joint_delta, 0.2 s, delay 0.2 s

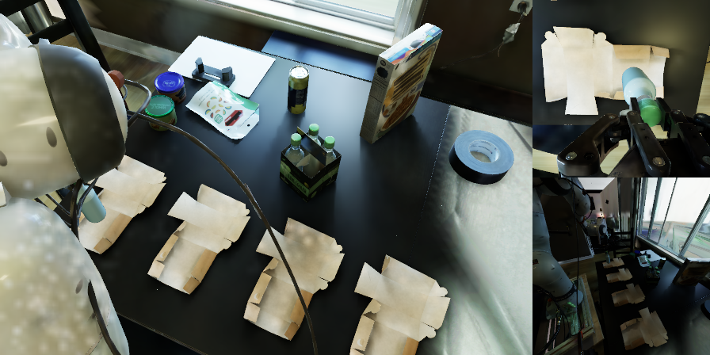R joints 20 17 21 -127 -10 143 -32, 418 357 190, 1 0 -100, -99 16 0, 26. Camera 0 -175 955, 56 14 -81, 24 -97 0

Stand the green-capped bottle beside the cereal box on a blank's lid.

R508551489513473531524474
